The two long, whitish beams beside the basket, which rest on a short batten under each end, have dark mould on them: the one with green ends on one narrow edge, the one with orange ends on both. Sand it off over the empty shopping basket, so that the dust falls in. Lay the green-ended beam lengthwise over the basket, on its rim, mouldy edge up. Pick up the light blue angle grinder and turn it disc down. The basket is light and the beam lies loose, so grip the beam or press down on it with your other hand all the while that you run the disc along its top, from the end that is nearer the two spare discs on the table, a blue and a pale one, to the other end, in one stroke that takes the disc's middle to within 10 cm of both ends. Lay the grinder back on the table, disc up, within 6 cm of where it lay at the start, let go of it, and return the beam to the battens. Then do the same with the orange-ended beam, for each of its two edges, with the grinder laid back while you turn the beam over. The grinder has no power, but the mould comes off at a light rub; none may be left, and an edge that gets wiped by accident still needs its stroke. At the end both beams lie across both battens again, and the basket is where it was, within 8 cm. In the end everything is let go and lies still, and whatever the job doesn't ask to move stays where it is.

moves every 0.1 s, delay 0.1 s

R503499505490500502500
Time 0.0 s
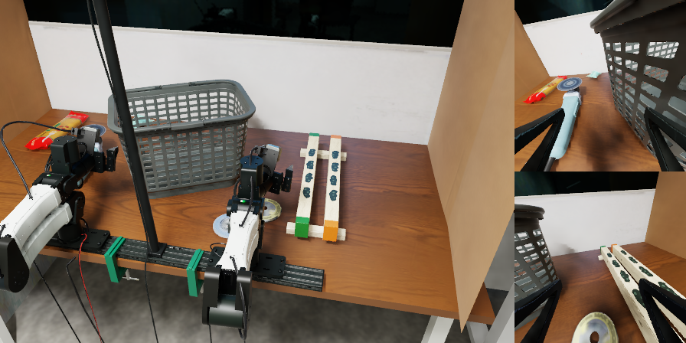C534 R511666507537508592592506462099 L379668531511513598599511487099

R506498510480499504500
R512490520471498506492
R514477529470496507492
R519478538467493508487
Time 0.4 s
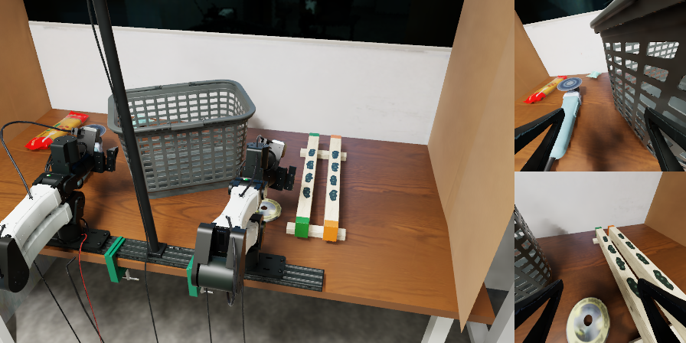C534 R515671509538538584591500459094 L379668531511513598599511487099

R523480543465490509491
R529483546466488509487
R533485549468486510490
R537489547472485510486
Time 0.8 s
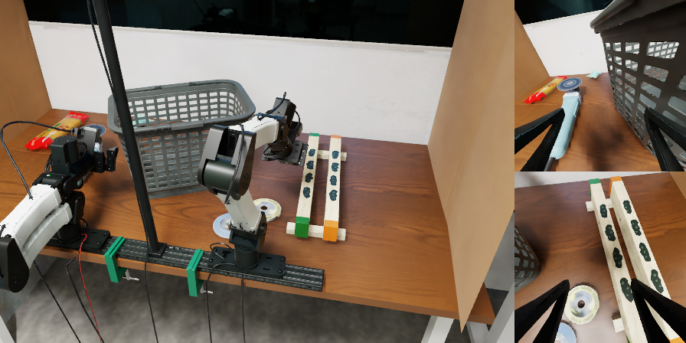C534 R524671520525581553593495464077 L379668531511513598599511487099

R539494546474485510491
R536503539480485508494
R533510535484486507500
R520520522492490504500
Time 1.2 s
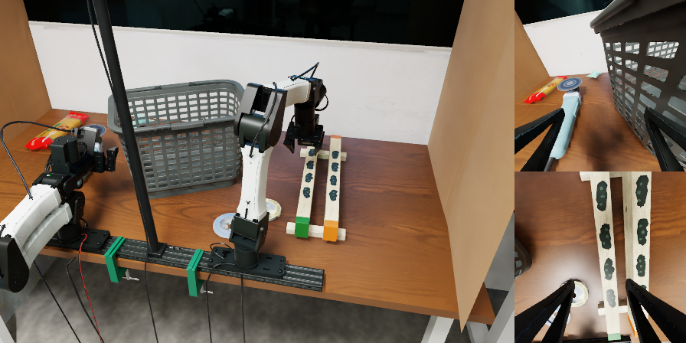C534 R536674531507597521597498476065 L379668531511513598599511487099

R511528516500493501500
R504523509503495500500
R499522501500496501500
R499514500
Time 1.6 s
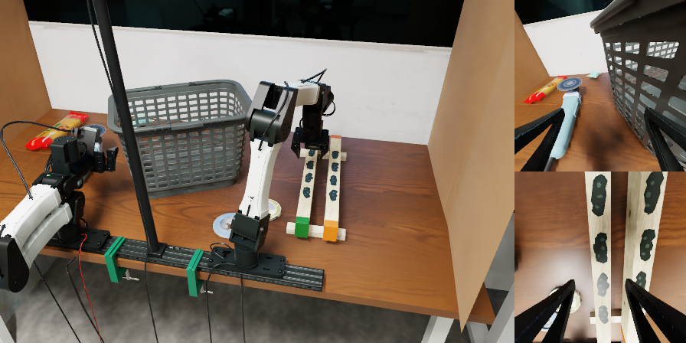C534 R540682536505598518598498481065 L379668531511513598599511487099

R500509501
R500505502
R500505502
R501505502
R501505502
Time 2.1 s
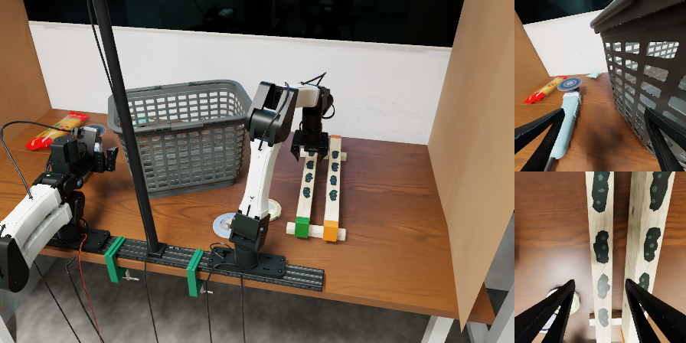C534 R539683535505598518598498482065 L379668531511513598599511487099

R500505501
R500503501
hold
hold
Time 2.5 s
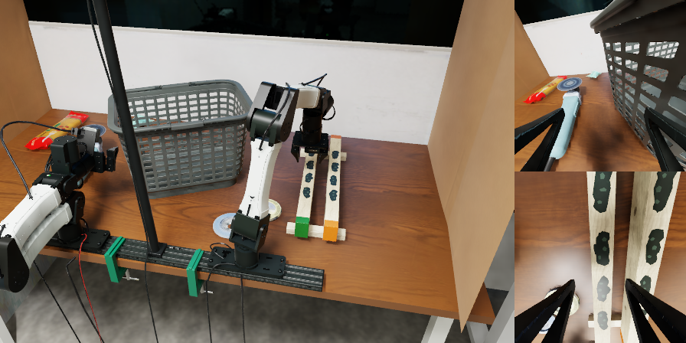C534 R539684536504598518599499483065 L379668531511513598599511487099

hold
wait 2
R501505500
R501510500
R500523499
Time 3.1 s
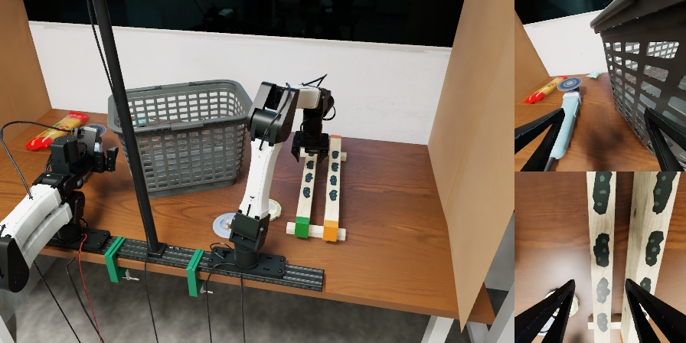C534 R540685536504598519599499484065 L379668531511513598599511487099

R500533498
R500539496
R499540495
R499531496
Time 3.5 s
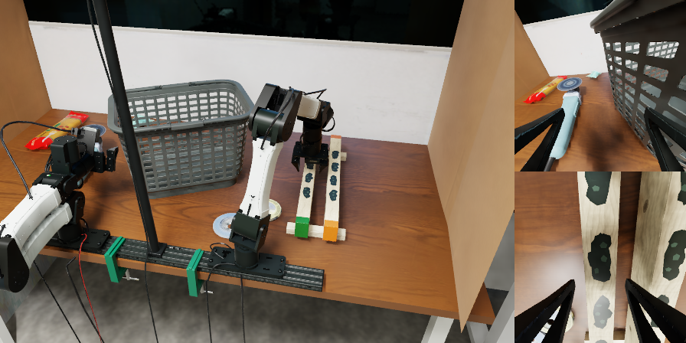C534 R541696537504598519599499483065 L379668531511513598599511487099

R498523497
R498511498
R499504498
hold
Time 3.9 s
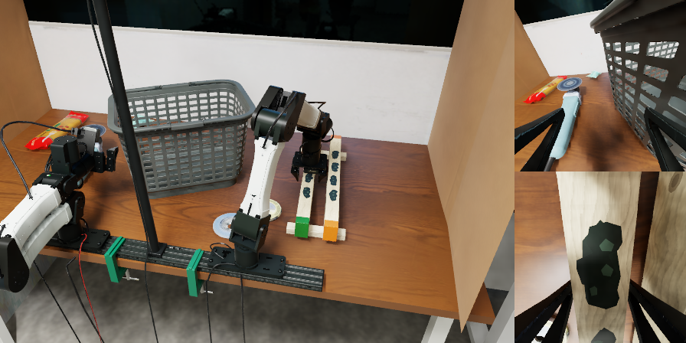C534 R540703536504598518599499483065 L379668531511513598599511487099

hold
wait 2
R499500500500500500460
R500500500500500500460
R500500500500500500460
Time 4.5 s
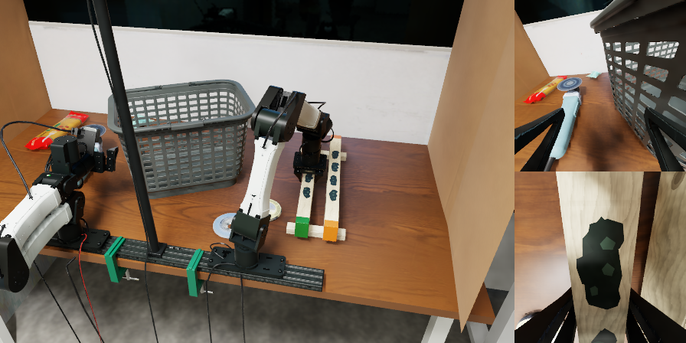C534 R540703536504598518599499483041 L379668531511513598599511487099

R499500500500500500462
R499500500500500500462
R499500500500500500462
R501489503502500499490 L497501502497500500500
R502479506504500499490 L494501503493499501500
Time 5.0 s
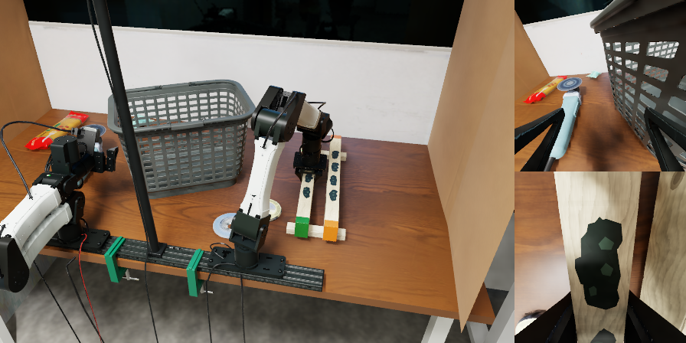C534 R540703536504598518599499483038 L379669531511514598599511487099

R502463507505500498490 L491500505489499501500
R503447508506500498490 L491490506490500501500
R504432510507500497490 L490484508490501501500
R508420515510500495490 L490485509489503501500
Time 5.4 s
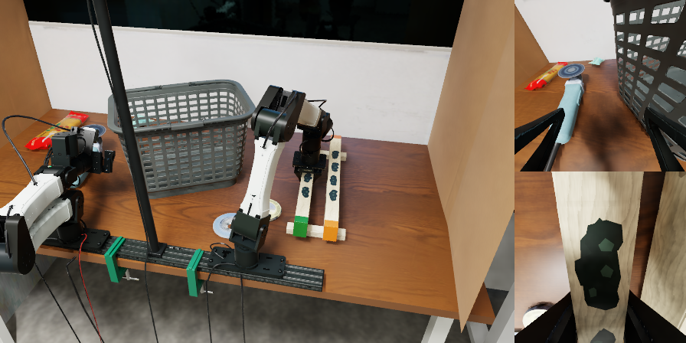C534 R539701533500599513599502483038 L375674533507531595599509490099

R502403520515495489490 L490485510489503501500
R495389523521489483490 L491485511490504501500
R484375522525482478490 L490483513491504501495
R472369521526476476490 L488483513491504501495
